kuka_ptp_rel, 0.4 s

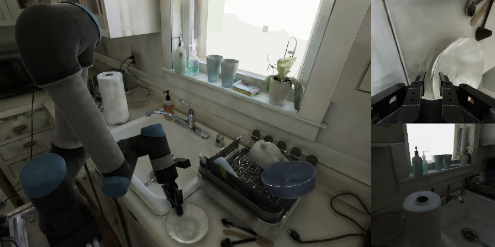R joints -225 -73 149 -186 -118 -38, 287 -258 36, -11 -55 -83, -17 -81 56, 21. Camera 2 -587 665, 59 60 -54, 72 -69 1

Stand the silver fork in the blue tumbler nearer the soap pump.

PTP_REL {A1 6.26, A2 -11.36, A3 -1.99, A4 18.32, A5 -0.81, A6 6.40}
GRIP(20.9)
